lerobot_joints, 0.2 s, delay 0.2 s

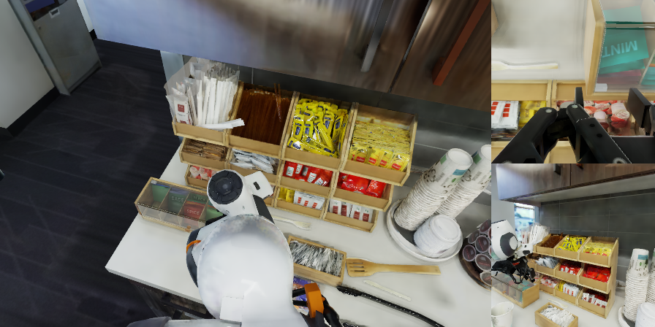R joints 14 11 2 -133 -31 169 40, 590 188 146, 43 4 -90, -6 100 1, 50. Camera 128 22 947, 60 22 -77, 35 -94 1
{"j1.pos": 13.7, "j2.pos": 11.4, "j3.pos": 2.1, "j4.pos": -133.1, "j5.pos": -30.5, "j6.pos": 168.6, "j7.pos": 40.5, "grip.pos": 56}

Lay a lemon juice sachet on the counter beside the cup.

{"j1.pos": 5.8, "j2.pos": 12.9, "j3.pos": 4.4, "j4.pos": -132.6, "j5.pos": -24.1, "j6.pos": 173.6, "j7.pos": 28.3, "grip.pos": 56}
